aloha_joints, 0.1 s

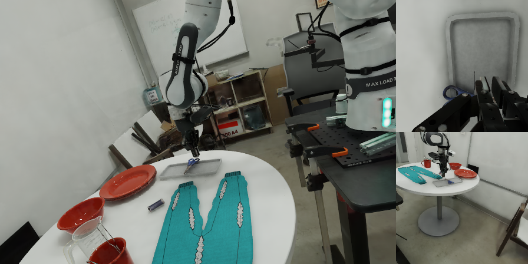R joints -14 39 -4 -113 5 151 -4, 573 -176 75, -2 2 -100, 29 96 1, 12. Camera 346 679 439, 21 -93 -30, -95 -11 -30
[-0.241, 0.677, -0.061, -1.969, 0.083, 2.643, -0.064, 0.14]

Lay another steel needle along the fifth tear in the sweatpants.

[-0.256, 0.706, -0.061, -1.931, 0.057, 2.631, -0.114, 0.14]
